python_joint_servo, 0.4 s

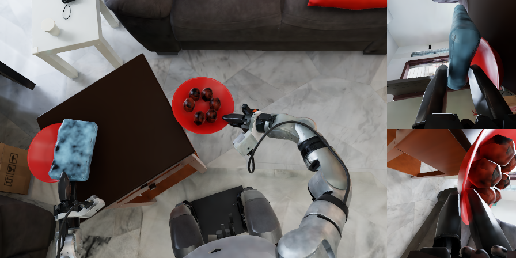R joints -35 -43 38 41 -36 -47 12, 341 -118 789, 50 69 -53, 47 30 83, 7. L joints 9 60 1 19 43 -22 20, 309 333 860, 99 -9 -13, -12 12 -99, 25. Camera 137 -56 1615, 24 4 -97, -30 -95 -12
right.servo_j([-0.607, -0.758, 0.664, 0.723, -0.624, -0.826, 0.203])
right.gripper.move(0.007)
left.servo_j([0.162, 1.040, 0.012, 0.338, 0.754, -0.383, 0.353])
left.gripper.move(0.025)

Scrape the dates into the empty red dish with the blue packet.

right.servo_j([-0.594, -0.581, 0.725, 0.175, -0.713, -0.265, 0.599])
right.gripper.move(0.000)
left.servo_j([-0.011, 0.858, -0.022, 0.727, 0.780, -0.328, 0.551])
left.gripper.move(0.000)
